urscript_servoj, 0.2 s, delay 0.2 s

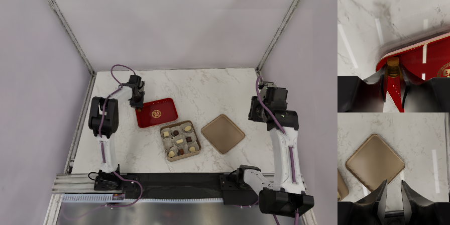R joints -9 58 67 -58 0 0, 247 -339 250, 66 -9 -75, -13 -99 0, 23. L joints -11 122 86 -34 -2 -4, 436 223 24, 34 -4 -94, -11 -99 0, 18. Camera -164 13 974, 51 3 -86, 0 -100 -3
servoj([-0.1486, 1.0151, 1.1740, -1.0063, 0.0045, 0.0014]) # right
rq_move(189) # right
servoj([-0.1947, 2.1320, 1.5034, -0.5944, -0.0359, -0.0728]) # left
rq_move(203) # left

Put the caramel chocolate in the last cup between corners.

rq_move(188) # right
servoj([-0.2560, 1.8581, 1.3782, -0.6078, -0.0584, -0.1465]) # left
rq_move(221) # left
